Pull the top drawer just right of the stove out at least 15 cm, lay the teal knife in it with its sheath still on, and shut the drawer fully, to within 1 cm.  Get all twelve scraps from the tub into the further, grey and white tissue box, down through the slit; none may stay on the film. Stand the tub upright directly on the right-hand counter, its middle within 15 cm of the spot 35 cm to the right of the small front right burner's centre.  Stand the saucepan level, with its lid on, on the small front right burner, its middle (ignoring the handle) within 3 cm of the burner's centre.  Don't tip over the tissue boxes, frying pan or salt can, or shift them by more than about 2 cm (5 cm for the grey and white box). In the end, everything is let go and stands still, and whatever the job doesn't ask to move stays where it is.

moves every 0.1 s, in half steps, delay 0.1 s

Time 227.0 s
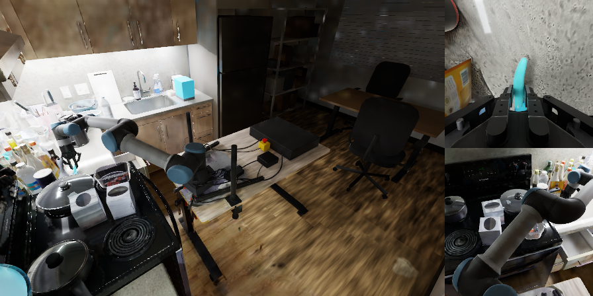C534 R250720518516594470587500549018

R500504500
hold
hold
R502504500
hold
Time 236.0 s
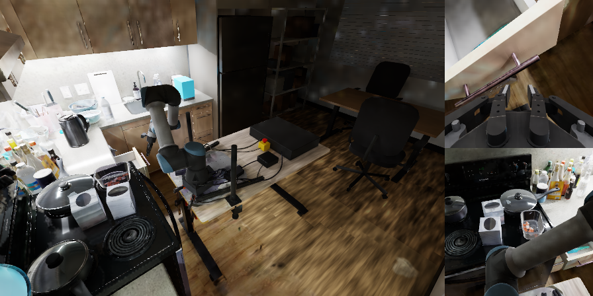C534 R343753598468589467476526593030

R494522486524460532500
R496518484522464528500
R496516486518472522500
R498512488514478516500
R500510492508488510500
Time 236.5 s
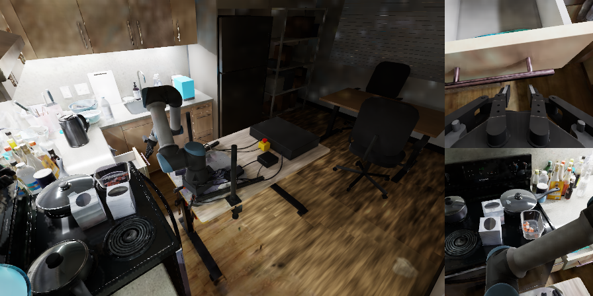C534 R341755596457586472448502586030

R502508496504494504500
R502506498
R502506498
R502506496
R500506496
R500504498
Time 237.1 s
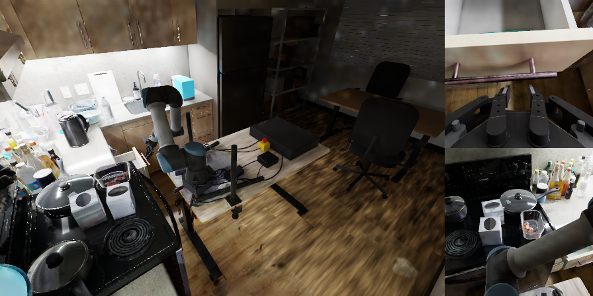C534 R341756595457586473446500584030

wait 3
R496500496
R492500494
R488500492
R488500492
R486500490
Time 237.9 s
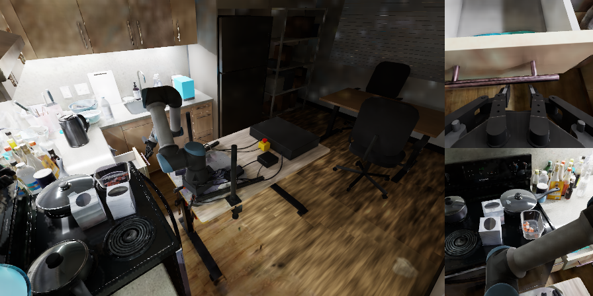C534 R340756594457586472446500584030

R484500488
R478500484
R474500482
R472500480
R472500480
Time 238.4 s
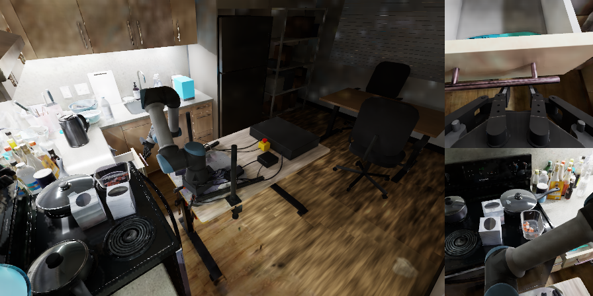C534 R336756591457586472446500584030

R472498480
R472498480
R472498480
R472500482
R472500482
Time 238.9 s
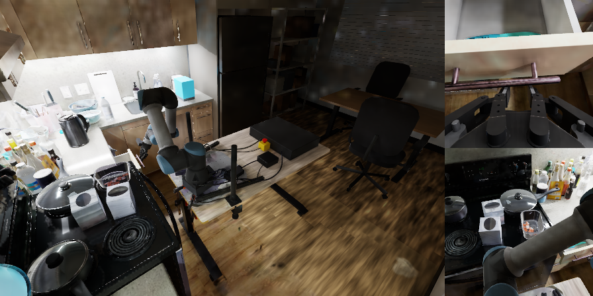C534 R330756587457586473446500584030

R472498480
R472498480
R472498480
R472498482
R472498480
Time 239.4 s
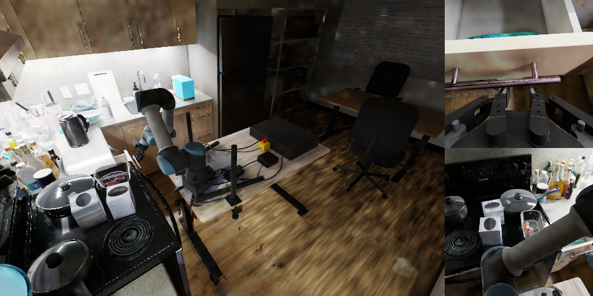C534 R325757583457586472446500584030

R472498480
R472498480
R472498480
R472498480
R472498480
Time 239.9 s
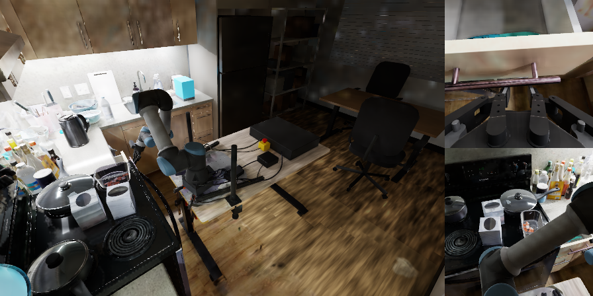C534 R319757578457586472446500584030

R472498480
R472498480
R472498480
R472498480
R472498480
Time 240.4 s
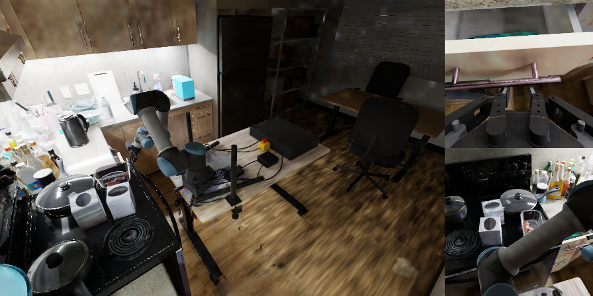C534 R314757574457586472446500584030

R472498480
R472498480
R472498480
R472498480
R472498480
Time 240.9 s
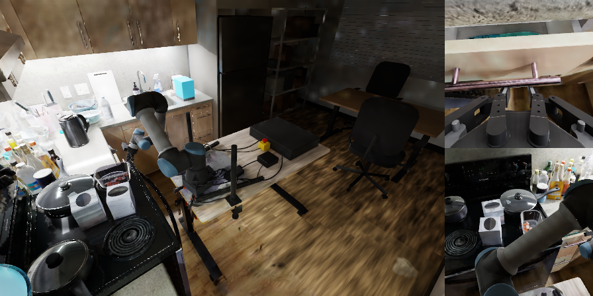C534 R308757570457586472446500584030

R472498480
R472498480
R472498480
R472498480
R472498480
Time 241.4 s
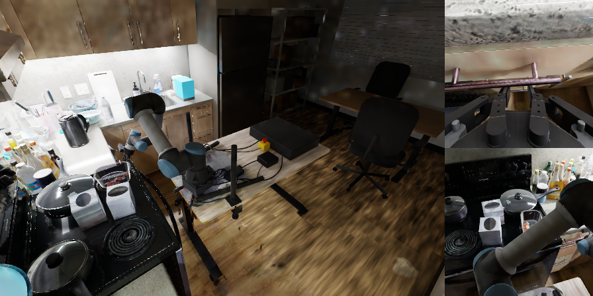C534 R303757566457586472446500584030

R482498486
R482498488
R482498488
R482498488
R486498490
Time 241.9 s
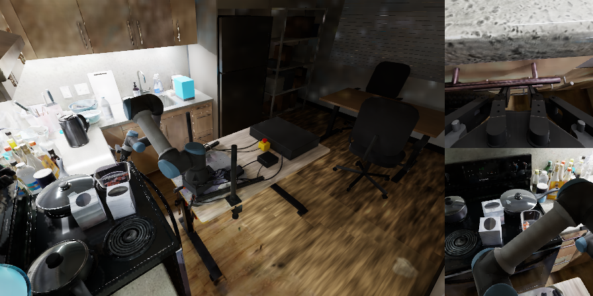C534 R299757563457586472446500584030

R486498490
R486498490
R488498492
R492498494
R494498496
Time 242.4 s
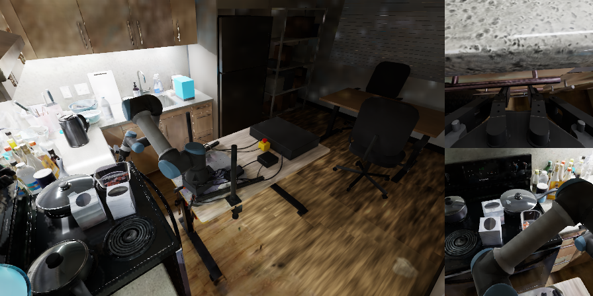C534 R297757562457586472446500584030

R496498498
R496498498
R506492504
R514484510
R520480516
R522478520
R522480520
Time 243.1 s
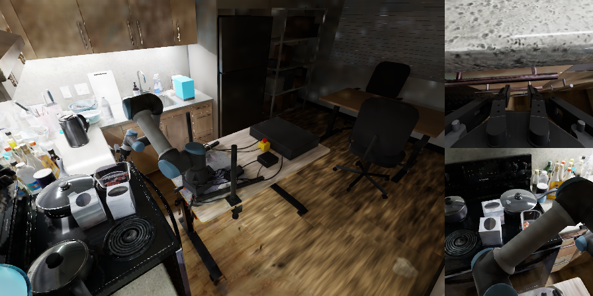C534 R299754564457586472446500584030

R514484514
R508492506
R504496502
R502496504
R502496504
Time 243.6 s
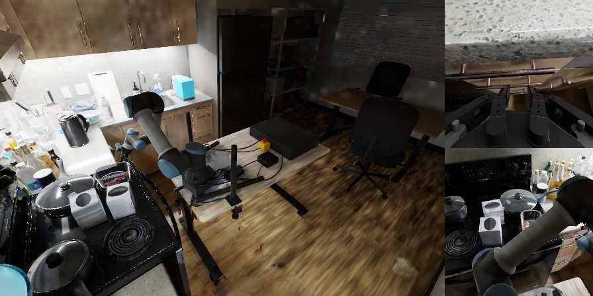C534 R301753565457586472446500584030

R502496504
R502496502
hold
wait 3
R500482504
R496430514504500504500
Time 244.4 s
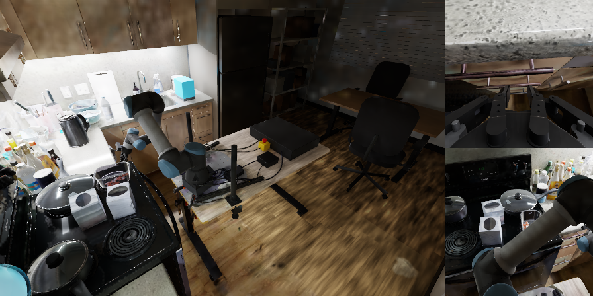C534 R301752565457586472446500584030

R496362524508500506500
R500302528514500510500
R510272522516500510500
R522266512516500512500
R530288500514500510500
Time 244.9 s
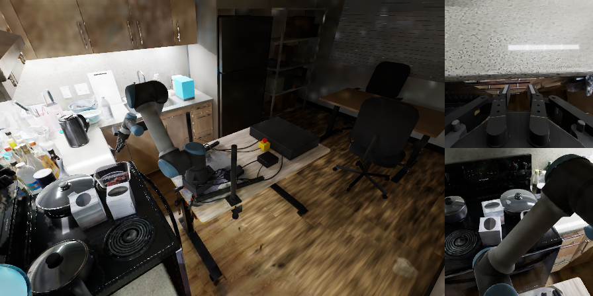C534 R302709570451585481446488584030

R532330494512500508500
R524392492510500504500
R512454496
R504492498
hold
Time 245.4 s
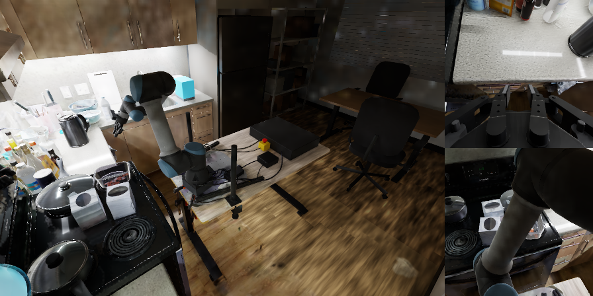C534 R307685569447584486447480583030

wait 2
R500500480
R502498428498502498500
R510494356498504494500
R529492288496508492500
R553490244498510492500
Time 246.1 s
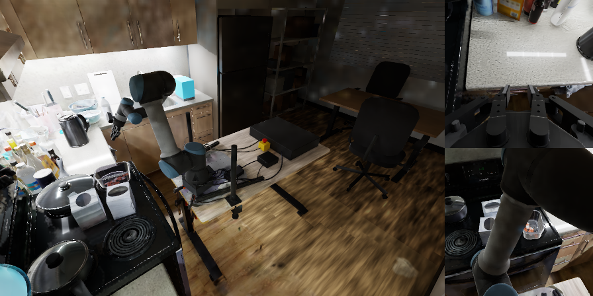C534 R309685547450585486449483584030

R583494224498512494500
R613498226498512496500
R639506248496512498500
R649510284496512500500
R643514328498512502500
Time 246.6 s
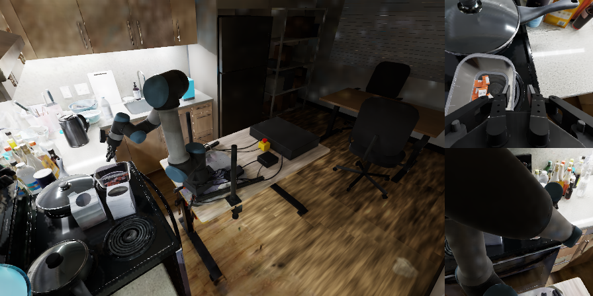C534 R336686488451587489457487589030

R618514376498510502500
R576510426498506502500
R532504468
R506500492
hold
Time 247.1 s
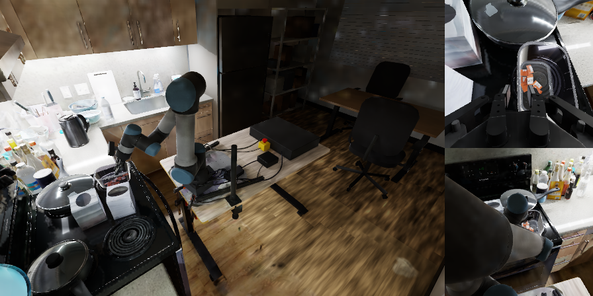C534 R352688471450586490461488591030

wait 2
R492512498
R474540496
R460568492500498500500
R464564492
R482536494
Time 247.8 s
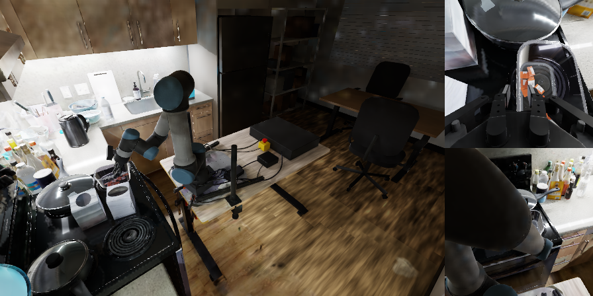C534 R346697470450586489460488591030

R494508498
hold
hold
hold
R498500500500498500470
R500500500500498500470
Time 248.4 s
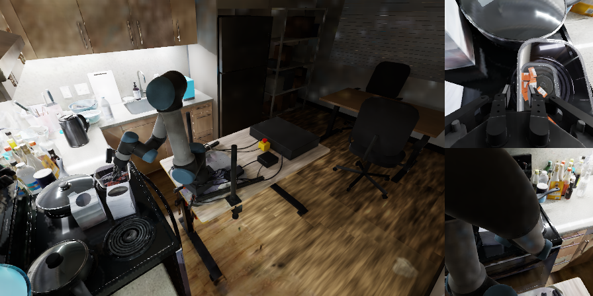C534 R346698469450586489460488591030

R500500500500500500470
R500500500500500500486
R500500500500500500493
R500500500500500500493
R500500500500500500493
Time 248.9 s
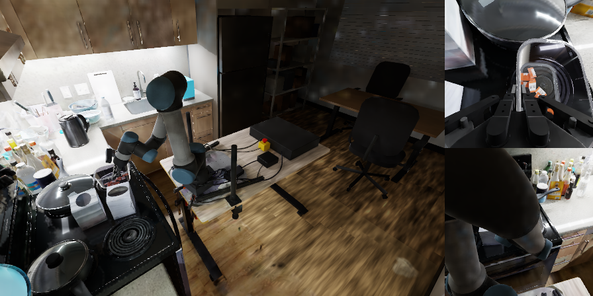C534 R346698469450586489460488591007

hold
hold
R502494500
R502474498498502500493
R506444498494504502493
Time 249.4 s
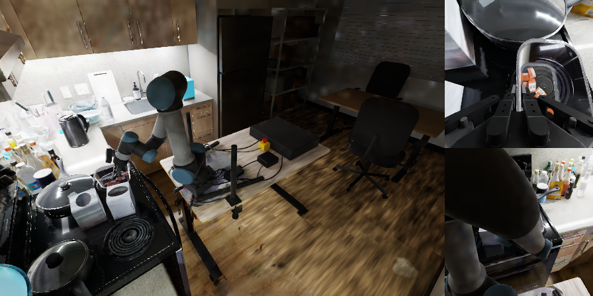C534 R346697469450586489460488591007

R510414494492506504493
R518392492490506504493
R528376488490508504493
R542370484488508504493
R556372480488508506493
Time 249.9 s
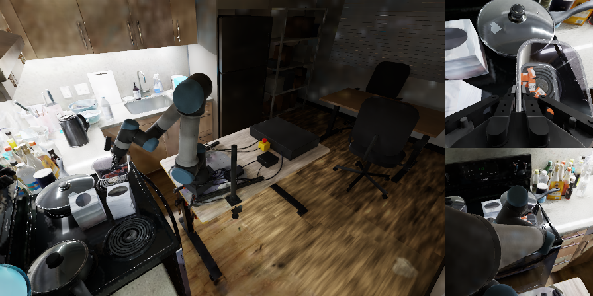C534 R352674467448584485465495593007

R564382476490506506493
R566394476490506506493
R562412478492506504493
R552434482494506504493
R534460488
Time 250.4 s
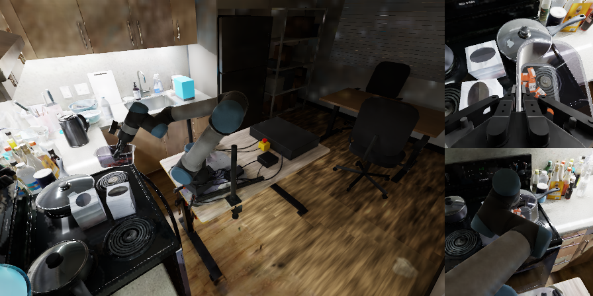C534 R366652462445582481470501595007

R516480494
R502492498
R498496500
R498496500
R500496500
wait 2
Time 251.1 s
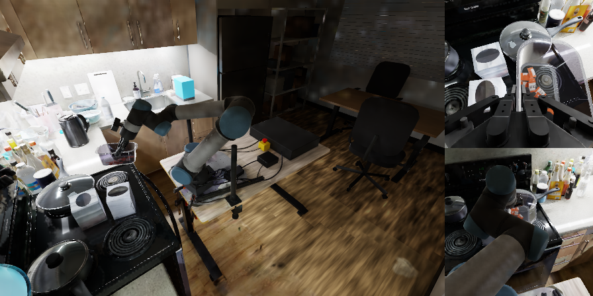C534 R368650461444581482470501595007

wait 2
R496498492494498496493
R486494472484498486493
R474492440470496472493
R462488410456496456493
R454488384446498440493
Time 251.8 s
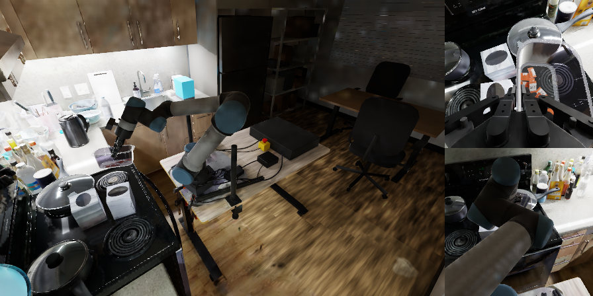C534 R364648452458584467470521593007

R450486366444500428493
R448488354446504420493
R448492350450508414493
R448498352458510412493
R452504362468510416493
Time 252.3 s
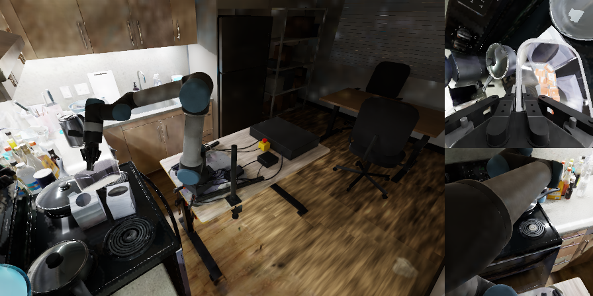C534 R353645419508574433504567574007

R458508380476510426493
R468512408484508440493
R480510442492506462493
R492506474496502484493
R498502492
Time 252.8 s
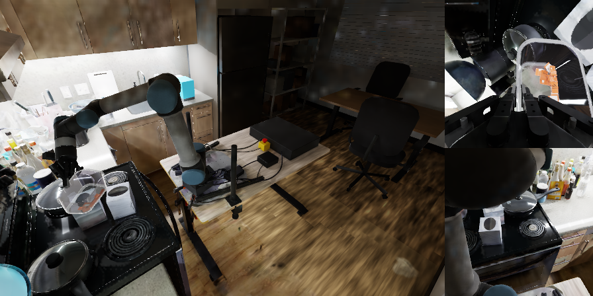C534 R346646400531557424536567565007

hold
hold
hold
hold
hold
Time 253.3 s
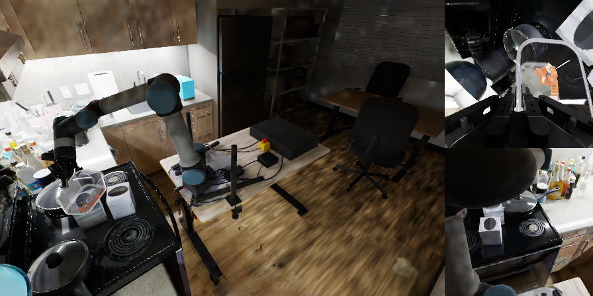C534 R346646400531557424535568565007

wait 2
R496504510494500492493
R490506520486500486493
R488504518488500488493
R486504516488500490493
R482504518486500488493
R478504522484500486493
